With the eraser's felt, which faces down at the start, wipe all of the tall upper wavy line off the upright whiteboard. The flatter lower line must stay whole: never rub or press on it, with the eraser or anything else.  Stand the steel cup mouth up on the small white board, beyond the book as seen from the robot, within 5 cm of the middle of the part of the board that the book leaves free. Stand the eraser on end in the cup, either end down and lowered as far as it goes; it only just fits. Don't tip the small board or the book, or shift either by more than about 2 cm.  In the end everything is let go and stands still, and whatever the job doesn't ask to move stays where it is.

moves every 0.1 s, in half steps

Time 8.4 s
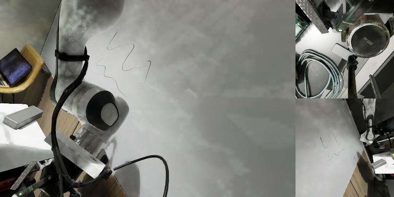C515 R489607301483573434402495520063e433463318

R436428565560480508490
R427450571560480508490
R427460571560478510490
R431462570560478508490
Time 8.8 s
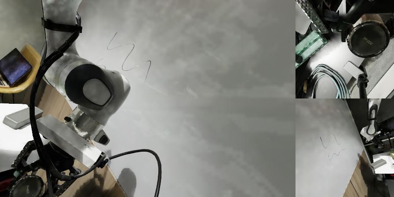C515 R482602310485588456401488510063e421454308

R435460570560478508490
R437460569559478506490
R437460571559476504490
R439466571559476504490
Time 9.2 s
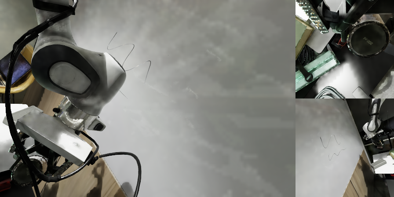C515 R475600321485597481401484498063e412450301

R441472571559476504490
R445480572559476502490
R448486576559474502490
R449490580559474502490
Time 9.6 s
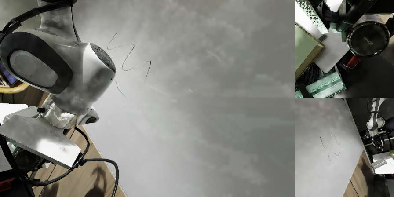C515 R469600330483598507402485485063e407449298

R449492582559474502490
R453492583559474500490
R455494585561474500490
R457496585559476500490
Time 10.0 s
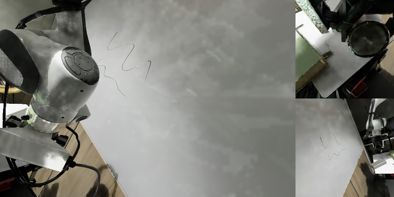C515 R463602340481593531404489474063e407449299

R461498580555476502490
R469494569547478502490
R479496564540482500490
R486494560536484499490
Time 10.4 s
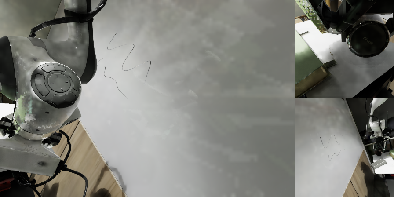C515 R458604345477586545406493466063e410450301

R490494558532486500490
R493494553528486498490
R496492547524488499490
R500492540520490497490
